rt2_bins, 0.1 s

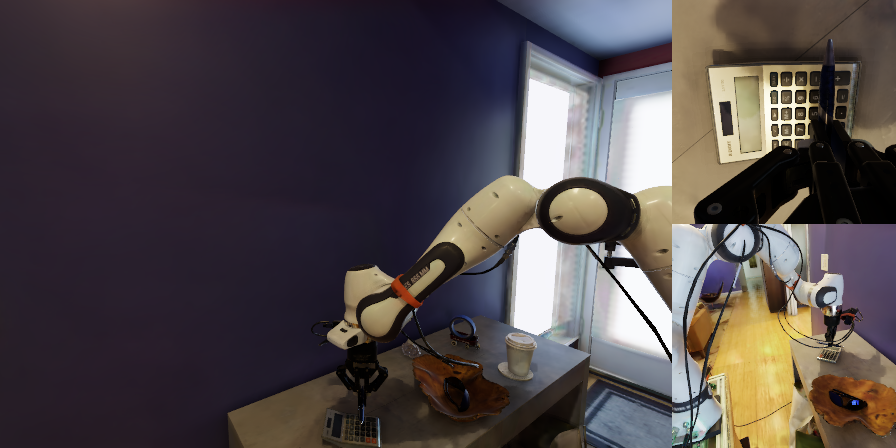R 633 119 87, -1 1 -100, -77 -64 0, 10. Camera 134 706 635, 70 -70 -13, -71 -71 -1

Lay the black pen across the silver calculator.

0 128 130 112 128 128 128 254
